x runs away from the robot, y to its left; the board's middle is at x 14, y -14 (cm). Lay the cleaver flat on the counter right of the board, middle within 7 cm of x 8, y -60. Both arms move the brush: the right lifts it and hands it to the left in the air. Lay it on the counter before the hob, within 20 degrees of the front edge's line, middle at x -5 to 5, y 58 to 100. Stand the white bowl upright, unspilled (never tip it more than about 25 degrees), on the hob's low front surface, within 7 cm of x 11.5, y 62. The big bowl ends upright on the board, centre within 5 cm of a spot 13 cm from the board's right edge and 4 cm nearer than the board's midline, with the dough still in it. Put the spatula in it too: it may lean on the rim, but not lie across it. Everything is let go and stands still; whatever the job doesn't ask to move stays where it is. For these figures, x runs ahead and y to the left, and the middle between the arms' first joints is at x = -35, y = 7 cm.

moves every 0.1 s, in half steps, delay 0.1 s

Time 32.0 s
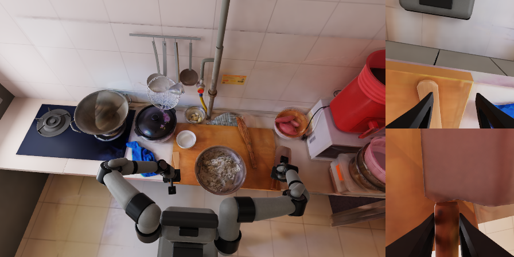C560 R636820351507598520594501466028e602712293 L475826347499600500400499492049e420711322

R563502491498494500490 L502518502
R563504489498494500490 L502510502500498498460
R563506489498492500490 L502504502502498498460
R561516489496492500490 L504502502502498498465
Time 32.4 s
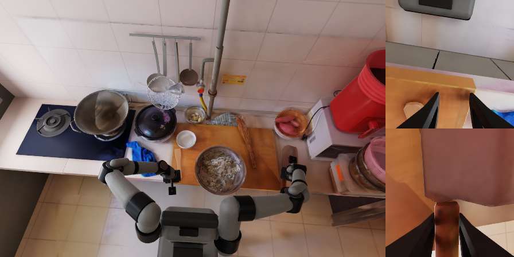C560 R649820351505598521596501471028e601716296 L475829347499600500400499492024e421713323

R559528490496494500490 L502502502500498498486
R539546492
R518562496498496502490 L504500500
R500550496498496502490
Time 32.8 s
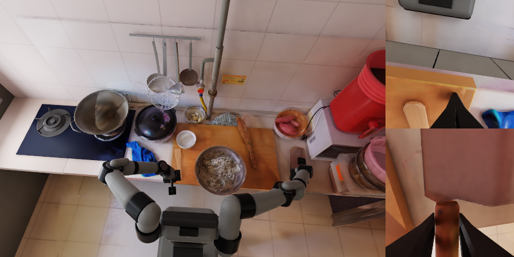C560 R663825350505598521597500475028e597725305 L475829347499600500400499492000e421713323

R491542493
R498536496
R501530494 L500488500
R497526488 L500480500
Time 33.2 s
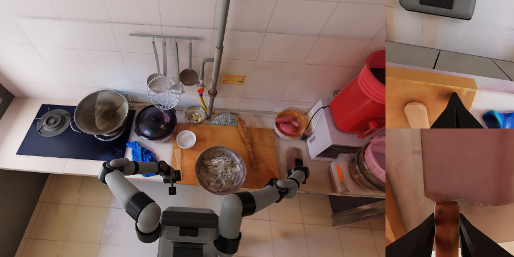C560 R661830351505598521597501476028e595732309 L476829347500600500400500491000e421713322

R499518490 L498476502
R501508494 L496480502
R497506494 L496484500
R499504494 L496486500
